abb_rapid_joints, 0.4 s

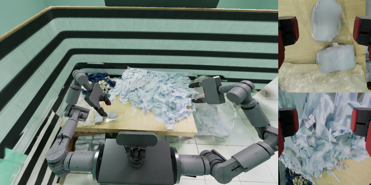R joints 41 33 5 -93 -79 -95 -65, 548 -456 664, 55 16 -82, -79 -21 -57, 106. L joints -158 -82 115 -78 -56 128 50, 478 305 473, -3 -25 -97, -99 13 -1, 106. Camera -113 -12 1471, 63 1 -78, 3 -100 1
T_ROB_R: MoveAbsJ [40.6,33.5,5.3,-93.4,-78.7,-94.8,-64.8], vmax, fine, tool0;
T_ROB_R: g_MoveTo 106.0;
T_ROB_L: MoveAbsJ [-158.3,-82.3,115.2,-77.9,-56.2,128.1,49.7], vmax, fine, tool0;
T_ROB_L: g_MoveTo 106.0;

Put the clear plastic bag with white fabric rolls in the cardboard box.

T_ROB_L: MoveAbsJ [-155.7,-81.1,116.9,-79.7,-56.7,125.7,50.0], vmax, fine, tool0;
